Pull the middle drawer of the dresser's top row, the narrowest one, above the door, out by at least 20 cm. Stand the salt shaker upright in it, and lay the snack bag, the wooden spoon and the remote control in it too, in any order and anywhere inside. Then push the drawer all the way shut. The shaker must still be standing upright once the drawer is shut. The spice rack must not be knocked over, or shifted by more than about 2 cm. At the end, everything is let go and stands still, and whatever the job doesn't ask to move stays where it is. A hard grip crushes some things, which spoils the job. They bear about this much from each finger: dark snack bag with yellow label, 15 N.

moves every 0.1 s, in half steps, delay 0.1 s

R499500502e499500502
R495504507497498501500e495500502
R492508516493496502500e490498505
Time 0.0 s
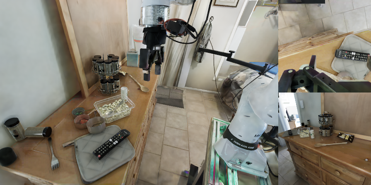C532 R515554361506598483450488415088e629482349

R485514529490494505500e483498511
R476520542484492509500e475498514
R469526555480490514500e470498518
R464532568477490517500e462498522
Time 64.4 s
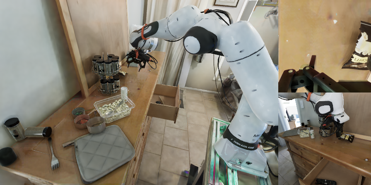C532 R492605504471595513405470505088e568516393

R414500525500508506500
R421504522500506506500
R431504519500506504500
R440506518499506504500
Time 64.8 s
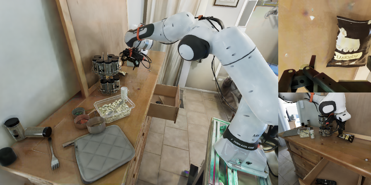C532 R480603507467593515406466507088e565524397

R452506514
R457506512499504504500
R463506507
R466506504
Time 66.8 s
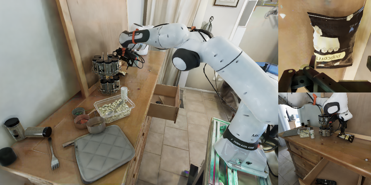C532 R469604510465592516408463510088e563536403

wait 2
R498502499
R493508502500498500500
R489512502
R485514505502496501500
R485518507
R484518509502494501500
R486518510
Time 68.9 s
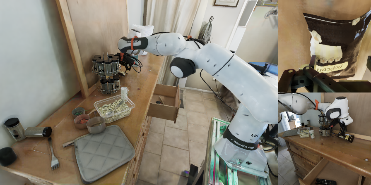C532 R465614511464592514407463507088e563547408

R493518506
R493518506
R493520508
R493522508
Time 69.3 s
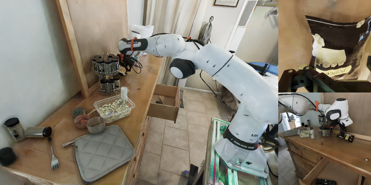C532 R465616510465593513407464507088e562548408

R492522510506496502500
R492518510506496502500
R491518512506496502500
R491520512505496504500
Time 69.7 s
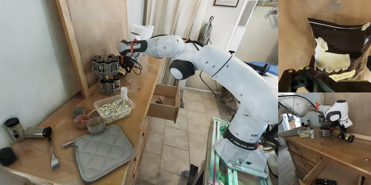C532 R465619510465593512407464507088e562549408

R491522512505496504500
R492518510507496503500
R492512510507496503500
R490506509507498503500
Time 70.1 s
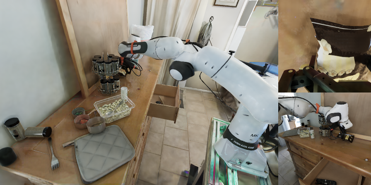C532 R465621511465593512407464507088e562551409

R491504507506498502500
R491502507506498502500
R491502507506498502500
R493504508506498502500
R494504504
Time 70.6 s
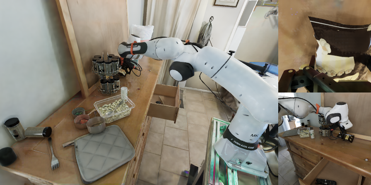C532 R464621511464592513407463506088e562551409

R497502501
hold
hold
hold
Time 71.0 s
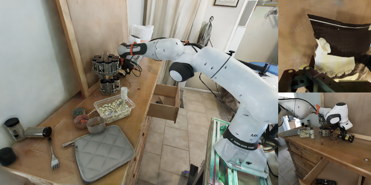C532 R464622512464592514407463505088e562552409

hold
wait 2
R503498499500500500468
R503498499500500500468
R503500499500500500470
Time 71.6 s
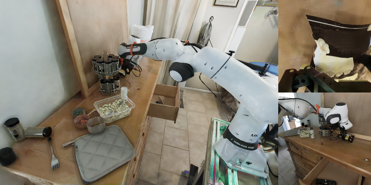C532 R463622512463592515407462505080e562552409

R505502498498500499480
R505504498498500499490
R505504498
R505504498
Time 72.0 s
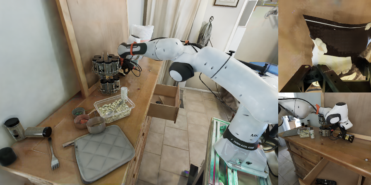C532 R463621512463592515408462505055e562552409

R505504498
R505504498
R503504497
R503504497
R503502499
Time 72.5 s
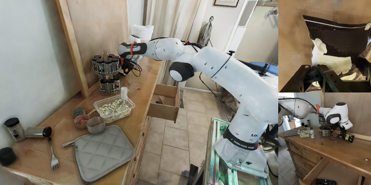C532 R464621512463592514408462505055e562551408

R503502499
R503496497
R505490498
R515474495
R524458492
R532440489
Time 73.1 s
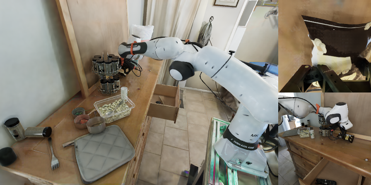C532 R466621511464592514407463505055e562548407

R537426488
R535426487
R533434487
R521454491
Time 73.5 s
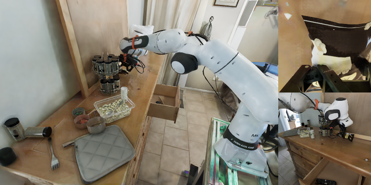C532 R470614510465593513407464505055e562540405

R510470495
R500480500
R496484505506502502500
R493484508506502502500
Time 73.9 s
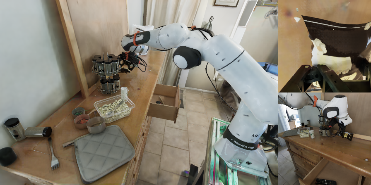C532 R473611508465593512407464505055e563534402

R493482508
R493486506
R496490505
R499496504
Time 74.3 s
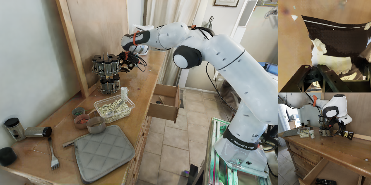C532 R472609509464592514407463505055e563533401

hold
hold
hold
hold
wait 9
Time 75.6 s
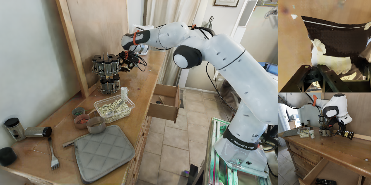C532 R473609509464592514407463505055e563532401

hold
R514502497
R533500493
R561500485499504497500
R587498473
R581492466497502497500
R589490456494500498500
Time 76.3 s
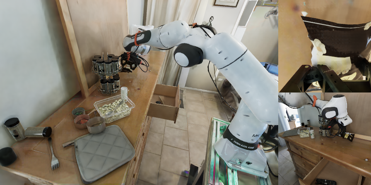C532 R480611510466593516407465508055e564528399

R594490450494500498500
R592492449
R599492447496500499500
R602492444494502498500
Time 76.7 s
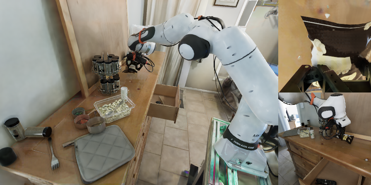C532 R490610508468594515406466511055e566521396

R595494446
R598494445496500499500
R600494444496500499500
R593494445
